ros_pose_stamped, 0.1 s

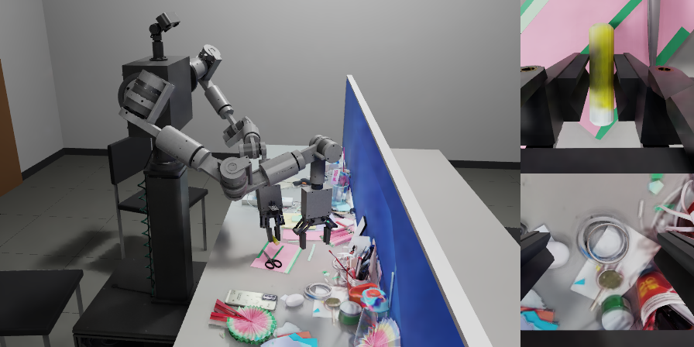R 545 -379 160, 0 1 -100, 89 45 1, 74. L 395 -132 50, 15 -31 -94, -89 -45 0, 18. Camera 504 -1778 917, -9 93 -34, 100 10 0
right_pose: {position: {x: 0.5453, y: -0.3792, z: 0.1599}, orientation: {x: -0.524, y: -0.852, z: -0.004, w: 0.001}}
right_gripper: {position: 0.0737}
left_pose: {position: {x: 0.3948, y: -0.1320, z: 0.0503}, orientation: {x: 0.838, y: -0.517, z: 0.149, w: 0.093}}
left_gripper: {position: 0.0177}

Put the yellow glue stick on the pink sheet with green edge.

right_pose: {position: {x: 0.5427, y: -0.3784, z: 0.1587}, orientation: {x: -0.526, y: -0.851, z: -0.002, w: 0.002}}
right_gripper: {position: 0.0742}
left_pose: {position: {x: 0.3933, y: -0.1323, z: 0.0304}, orientation: {x: 0.839, y: -0.516, z: 0.147, w: 0.093}}
left_gripper: {position: 0.0000}
